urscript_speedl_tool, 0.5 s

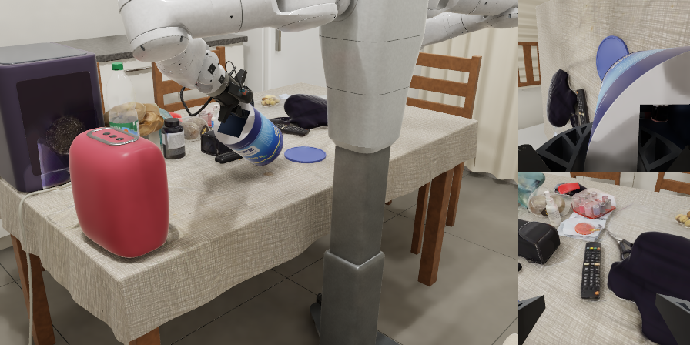R 282 369 1697, -75 58 32, 40 1 92, 89. L -27 384 1359, 49 61 63, -39 80 -47, 26. Camera 577, 0 39 92, 100 0 0

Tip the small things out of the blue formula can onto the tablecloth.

speedl(in_tool([0.000, 0.000, 0.000, 0.00, 0.00, 0.00]), a=5) # right
rq_move(2) # right
speedl(in_tool([-0.019, 0.092, 0.008, 1.05, -0.47, -0.17]), a=5) # left
rq_move(255) # left
